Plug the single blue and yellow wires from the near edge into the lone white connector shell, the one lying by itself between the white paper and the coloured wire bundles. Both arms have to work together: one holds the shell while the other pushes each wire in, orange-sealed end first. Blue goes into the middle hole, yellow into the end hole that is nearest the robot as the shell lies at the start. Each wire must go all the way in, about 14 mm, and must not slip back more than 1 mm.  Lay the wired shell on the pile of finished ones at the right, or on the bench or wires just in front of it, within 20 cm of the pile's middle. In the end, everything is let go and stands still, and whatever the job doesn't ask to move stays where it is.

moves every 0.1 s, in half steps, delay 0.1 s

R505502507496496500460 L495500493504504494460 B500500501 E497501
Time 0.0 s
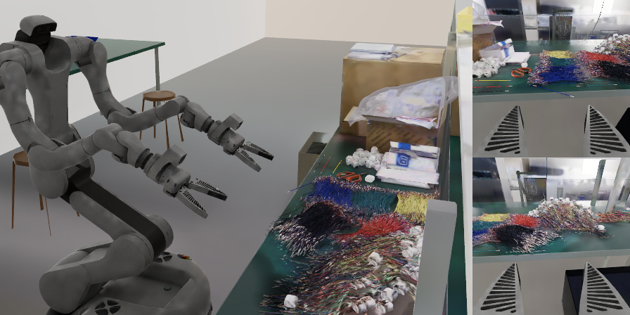C519 R481675627582543463459500409119e341655699 L523680732582545464460500408118e383656805 E500527

R507502512489494500460 L490496487506508489460
R509504522478488500460 L481496480511514480460
R512506530471484499470 L477496475517518473460
R513508538464480497479 L464500469525526466460
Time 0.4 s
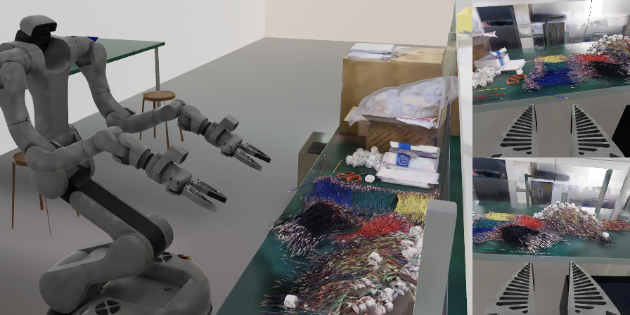C519 R484674631585538464465491407058e337657698 L520678728583539460454510412055e381657809 E500527

R516508545457476496500 L455498464529532460472
R515510552451472496500 L444502464531536455487
R512510556447470498500 L439502467532538450500
R511510558446468496500 L432508472533540450500
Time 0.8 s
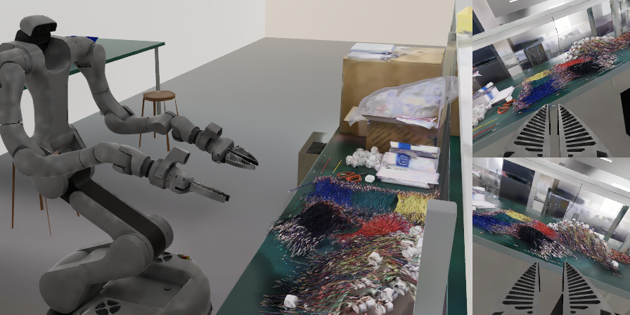C519 R488674642592525470481462409044e328660693 L511676719582522447443542429014e379656822 E500527

R509508559448468495500 L431506474533542450500
R506508558448466495500 L428504478532544452500
R506504556448466493500 L429502484532544450500
R505500554448466493500 L428500488530544451500
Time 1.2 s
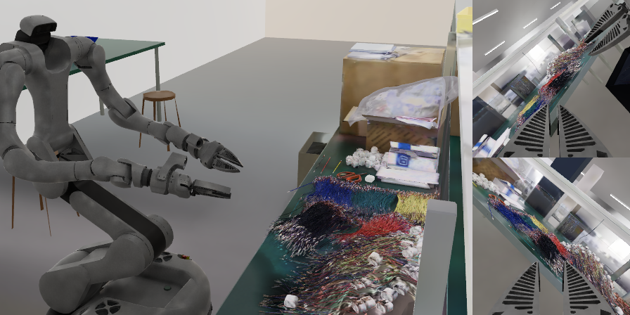C519 R490676656598513487499432427044e321661684 L495676712568509427447575460014e381650836 E500527

R503498555448466493500 L429496490530546451500
R500496554449464493500 L430492492528546452500
R500496552449464493500 L430490494528546452500
R498496548449464493500 L429490497528548452500
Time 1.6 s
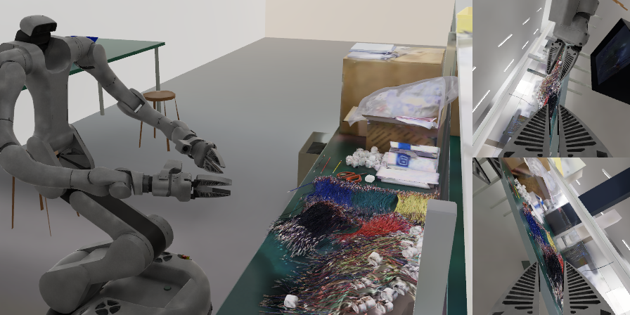C519 R490677669599507508510410457044e321657674 L479676709543506410469595492014e389641843 E500527

R497494551449464493500 L429488497526550453500
R496492547451462492500 L432486498524550453500
R496492547451462492500 L434484497524548453500
R495490545451462492500 L434482497524550453500
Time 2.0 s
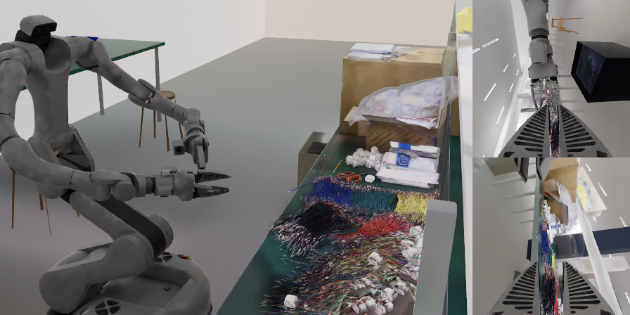C519 R489677681594510532512401494044e326651664 L463676708512515402504599515014e399629844 E500527

R493488546451462492500 L430482494524550453500
R492488544452462494500 L434478492524550453500
R494488544454460493500 L429480490523552456500
R493486542454460493500 L431478489523554456500
